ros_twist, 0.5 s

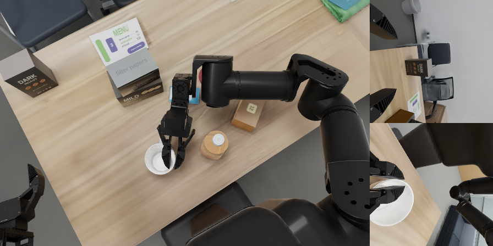R 275 1 110, -65 53 -54, 64 77 -1, 13. L 474 345 212, 93 -24 -27, -25 -97 -1, 94. Camera 210 1 874, 19 -12 -97, -53 -85 0

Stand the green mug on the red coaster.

right_twist: {linear: {x: 0.000, y: 0.000, z: 0.000}, angular: {x: 0.00, y: 0.00, z: 0.00}}
right_gripper: {position: 0.000}
left_twist: {linear: {x: 0.000, y: 0.000, z: 0.000}, angular: {x: 0.00, y: 0.00, z: 0.00}}
left_gripper: {position: 0.094}
